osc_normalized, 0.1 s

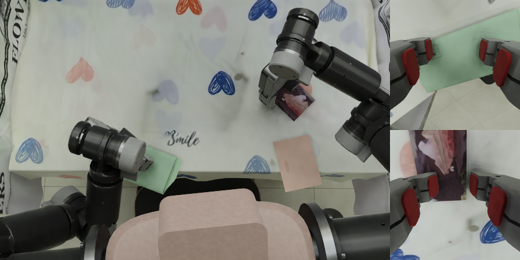R 388 -250 11, -7 -6 -100, -58 81 -1, 57. L 269 164 22, 9 -9 -99, -75 -67 -1, 90. Camera 81 16 1173, 19 -2 -98, -11 -99 0

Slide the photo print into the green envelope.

[-0.018, 0.028, 0.000, -0.002, 0.002, -0.018, -0.08, 0.000, 0.000, 0.000, 0.000, 0.000, 0.000, -0.69]
